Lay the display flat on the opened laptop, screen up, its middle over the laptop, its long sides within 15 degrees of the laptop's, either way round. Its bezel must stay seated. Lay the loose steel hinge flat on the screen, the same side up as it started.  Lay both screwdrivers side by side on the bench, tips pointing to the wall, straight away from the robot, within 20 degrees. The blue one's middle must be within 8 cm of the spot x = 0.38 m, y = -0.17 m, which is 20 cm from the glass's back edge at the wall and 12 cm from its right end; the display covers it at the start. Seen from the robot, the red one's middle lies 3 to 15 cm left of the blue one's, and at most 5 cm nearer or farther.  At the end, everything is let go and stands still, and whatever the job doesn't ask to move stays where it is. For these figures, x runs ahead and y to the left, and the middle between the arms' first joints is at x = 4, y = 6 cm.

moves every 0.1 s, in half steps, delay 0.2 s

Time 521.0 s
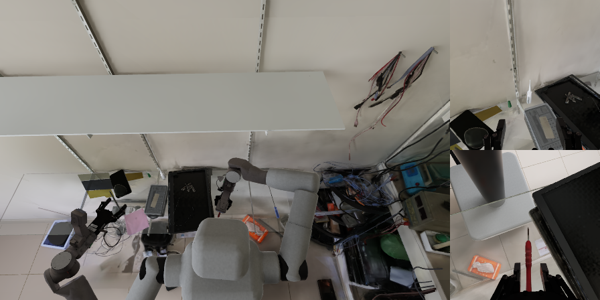C556 R493793349476590465406488533027e575700341 L387733338536524590593500463071e404751216

R498504498498500502473e494494499
R500502500500500500485e494492499
R502502500500500498493
R500502500500500500493
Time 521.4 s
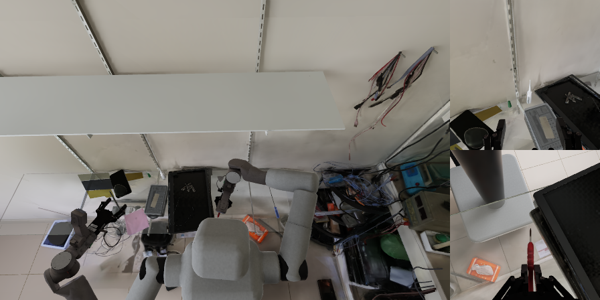C556 R493794349475590464406487533008e575701341 L387733338536524590593500463071e404751216

R500502500500500500493
R500484500
R500468500
R496450502
R498442502e499456484
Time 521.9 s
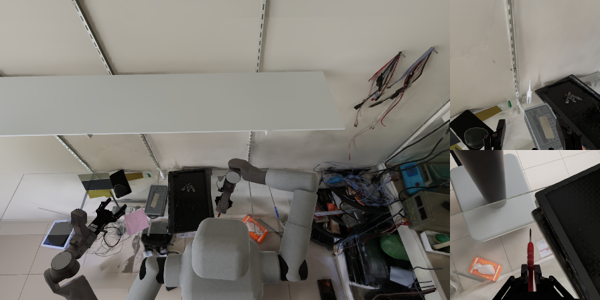C556 R493794349476590464406488533008e574700341 L387733338536524590593500463071e404751216

R498440502e498452482
R502442504
R500466500
R496486502
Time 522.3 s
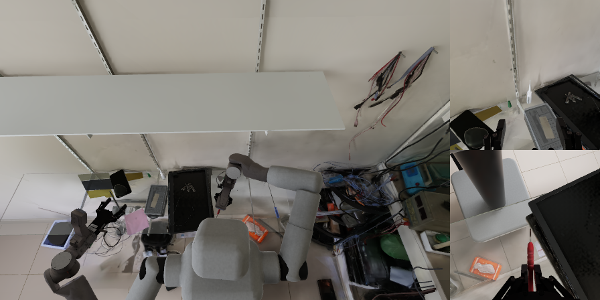C556 R493782349476590463406488533008e575693338 L387733338536524590593500463071e404751216

R498496500
hold
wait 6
R508500505496516502492
R515502507494532501492
